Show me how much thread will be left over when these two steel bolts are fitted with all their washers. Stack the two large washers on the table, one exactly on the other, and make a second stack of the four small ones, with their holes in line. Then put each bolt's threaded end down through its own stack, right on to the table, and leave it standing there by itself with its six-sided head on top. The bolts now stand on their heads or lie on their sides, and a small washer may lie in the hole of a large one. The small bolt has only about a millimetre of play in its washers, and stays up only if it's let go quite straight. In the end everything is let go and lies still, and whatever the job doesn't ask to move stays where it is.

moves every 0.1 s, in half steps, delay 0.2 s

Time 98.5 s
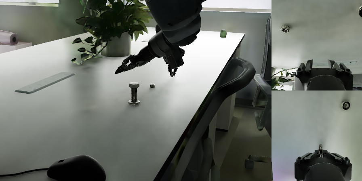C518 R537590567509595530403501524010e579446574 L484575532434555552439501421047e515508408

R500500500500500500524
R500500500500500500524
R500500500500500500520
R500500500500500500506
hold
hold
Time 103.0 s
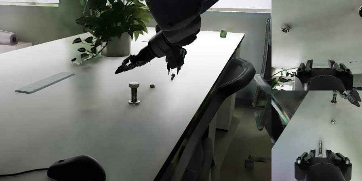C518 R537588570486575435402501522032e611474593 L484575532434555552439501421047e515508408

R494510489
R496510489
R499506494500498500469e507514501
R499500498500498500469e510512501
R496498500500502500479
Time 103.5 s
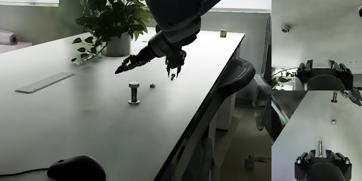C518 R537590568486575435402501522027e611475592 L484575532434555552439501421047e515508408

R499500503500502500492
R498500501500500500492
R500500500500500500492
hold
hold
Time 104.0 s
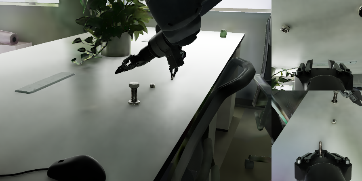C518 R537590568486575435402501522009e612476593 L484575532434555552439501421047e515508408

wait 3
R500480500
R497462499500502500492
R480450479505500518492
R466452455509494534492
R464458433508490536492e560490510
R462464430510490535492e551500506
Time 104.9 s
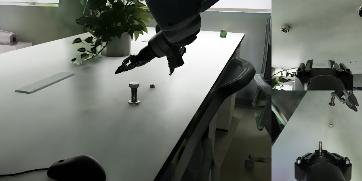C518 R534584567480576438403493523009e617473594 L484575532434555552439501421047e515508408

R477476453505496522492
R480480451506494519492
R464478451515494528492
R475478454509496520492
R477478449511494519492
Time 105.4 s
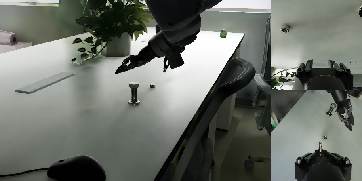C518 R526578555464575444407466515009e627471595 L484575532434555552439501421047e515508408

R468482458518496524492
R476480452511494519492
R482486459510496515492
R479490470512498514492e504510500
R483488464509496513492e502512499
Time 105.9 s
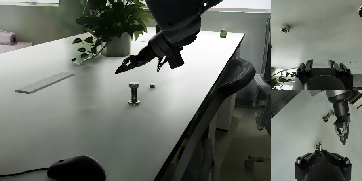C518 R519574545452573452414449507009e630470596 L484575532434555552439501421047e515508408

R485492472508498511492
R490496478507498508492
R494496485526470522492
R498498492545442537492
R502498495549432539492
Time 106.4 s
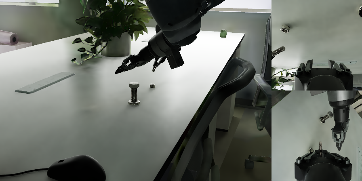C518 R515573539446572457421438495009e630471596 L484575532434555552439501421047e515508408

R501500497550432541492
R498500501550434541492e504510500
R502502499551436539492e506512499
R500500500550436541492
R501498497550434541492
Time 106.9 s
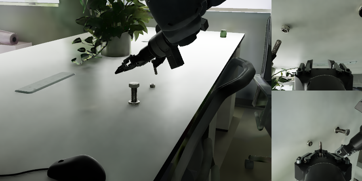C518 R515573539445572458471436429009e629471596 L484575532434555552439501421047e515508408

R502500499549434539492
R501498497549434539492
R499500498552434540492
R500500500552432540492
R499504494529462523492e500508500
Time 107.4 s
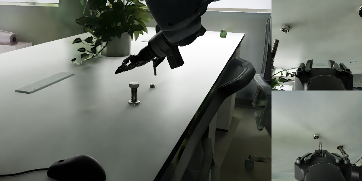C518 R515573539444570457541479411009e629470596 L484575532434555552439501421047e515508408

R497510495506494506492e500516500
R497516495500506500492
R496516493
R499514489499504498492
R499510494
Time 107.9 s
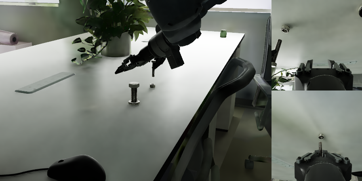C518 R514575539442570458560501420009e628471596 L484575532434555552439501421047e515508408

R501504497
hold
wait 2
R499508498
R499514498
R497518499499500498492
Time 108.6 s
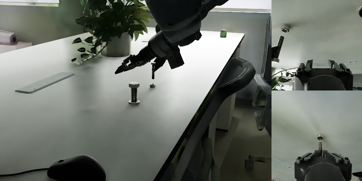C518 R514576538442570458559501419009e627472595 L484575532434555552439501421047e515508408

R498518501
R500514500
R503514501
R502510504
R502506504
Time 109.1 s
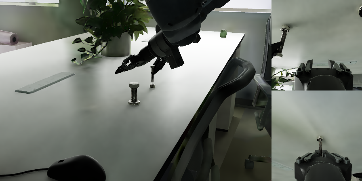C518 R514579537443570458559500419009e625473595 L484575532434555552439501421047e515508408

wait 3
R501504502
R500506500501500497492
R500506500
R497504499
hold
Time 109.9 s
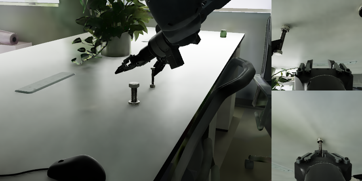C518 R514581537443571458559500419009e624474595 L484575532434555552439501421047e515508408

R500504500
R502504499
R502504499
R499504498
R499504498
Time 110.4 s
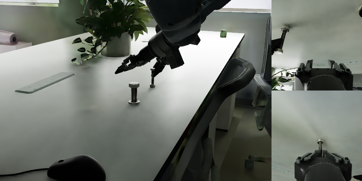C518 R514581537444571458559499419009e624474595 L484575532434555552439501421047e515508408

R500506500
R500506500
R500506500
R500506500
R498508501
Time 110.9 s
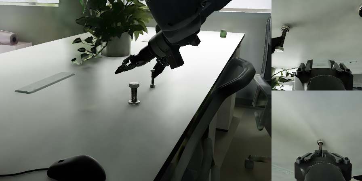C518 R514583537444571458559499419009e623474595 L484575532434555552439501421047e515508408

R498510501
R500506500
hold
hold
hold
